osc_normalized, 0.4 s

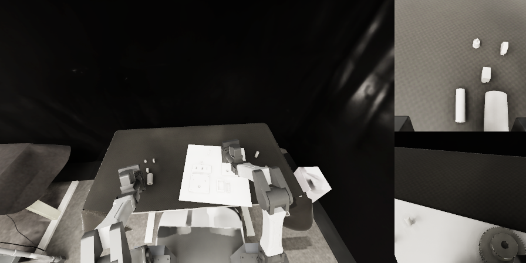R 527 -156 28, 85 15 -50, 17 -98 0, 37. L 335 343 50, 74 20 -64, 27 -96 0, 33. Camera -58 20 865, 70 0 -72, -2 -100 -2

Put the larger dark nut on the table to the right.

[0.000, 0.000, 0.000, 0.000, 0.000, 0.000, 0.46, 0.002, -0.002, -0.003, -0.004, -0.004, -0.014, 0.11]
